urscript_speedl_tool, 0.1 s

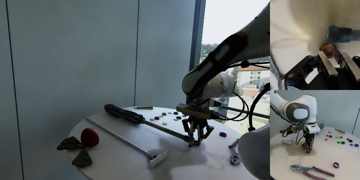R 289 333 633, 0 100 -1, -70 1 72, 32. Camera 347, 1 16 99, 100 -4 0

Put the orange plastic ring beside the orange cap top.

speedl(in_tool([-0.021, 0.017, -0.081, 0.00, 0.00, 0.00]), a=5)
rq_move(254)
